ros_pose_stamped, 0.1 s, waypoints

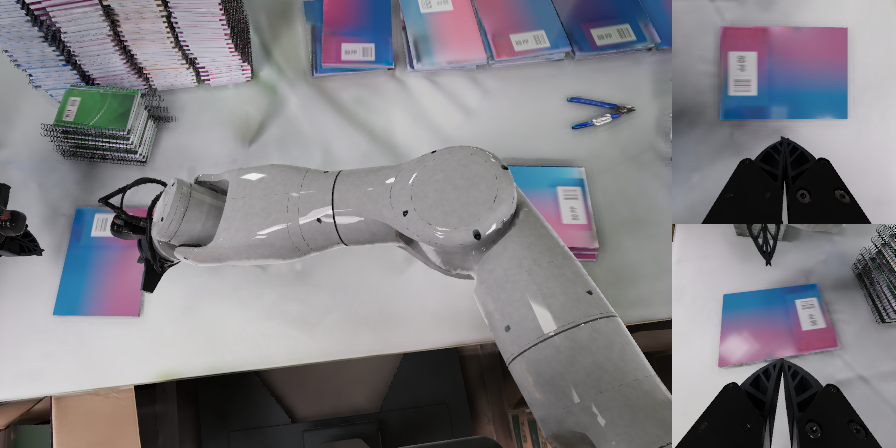R 389 278 51, 17 55 -82, 96 -30 0, 0. L 416 470 51, -3 -20 -98, -99 13 0, 0. Camera 109 8 815, 36 -4 -93, -12 -99 0
right_pose: {position: {x: 0.3885, y: 0.2778, z: 0.0506}, orientation: {x: -0.768, y: -0.566, z: -0.241, w: 0.179}}
right_gripper: {position: 0.0000}
left_pose: {position: {x: 0.4156, y: 0.4697, z: 0.0507}, orientation: {x: 0.657, y: -0.747, z: 0.066, w: 0.079}}
left_gripper: {position: 0.0000}

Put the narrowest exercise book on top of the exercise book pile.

right_pose: {position: {x: 0.3889, y: 0.2805, z: 0.0398}, orientation: {x: -0.767, y: -0.566, z: -0.241, w: 0.182}}
right_gripper: {position: 0.0001}
left_pose: {position: {x: 0.4156, y: 0.4642, z: 0.0410}, orientation: {x: 0.657, y: -0.747, z: 0.066, w: 0.080}}
